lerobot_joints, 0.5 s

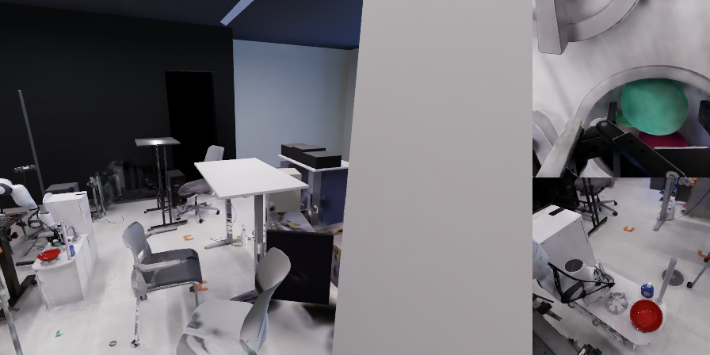R joints 16 88 1 -81 12 177 -73, 567 159 1, 12 6 -99, -96 25 -10, 78. Camera 1701 -2615 1276, 31 91 -26, 95 -32 0
{"j1.pos": 15.7, "j2.pos": 88.4, "j3.pos": 0.8, "j4.pos": -81.1, "j5.pos": 12.2, "j6.pos": 176.7, "j7.pos": -72.6, "grip.pos": 89}

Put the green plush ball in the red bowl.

{"j1.pos": 15.7, "j2.pos": 91.1, "j3.pos": 0.6, "j4.pos": -77.5, "j5.pos": 11.6, "j6.pos": 175.9, "j7.pos": -73.2, "grip.pos": 90}
